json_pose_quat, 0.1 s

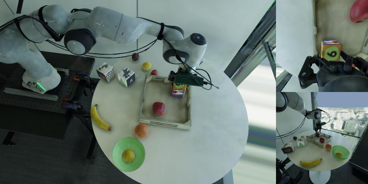R 793 84 76, 1 0 -100, -100 -2 -1, 88. Camera 638 -479 874, -8 51 -86, 99 17 1
{"arm": {"position": [0.793, 0.084, 0.076], "rotation": [0.003, -0.713, 0.701, -0.004], "gripper": 0.088}}

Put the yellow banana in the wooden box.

{"arm": {"position": [0.777, 0.077, 0.129], "rotation": [0.000, -0.683, 0.730, -0.001]}}
